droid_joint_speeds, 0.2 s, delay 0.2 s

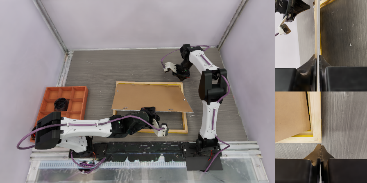R joints 7 126 106 -68 -14 -80, 425 -244 57, 0 25 -97, 100 -5 -1, 0. L joints -79 76 43 5 -22 56, 166 -49 178, 53 -73 -42, -55 8 -83, 6. Camera -172 15 954, 50 2 -87, -1 -100 -2

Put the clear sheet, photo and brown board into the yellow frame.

[0.00, 0.00, 0.00, 0.00, 0.00, 0.00, 1.00, 0.04, 0.03, 0.00, 0.07, 0.05, 0.04, 1.00]
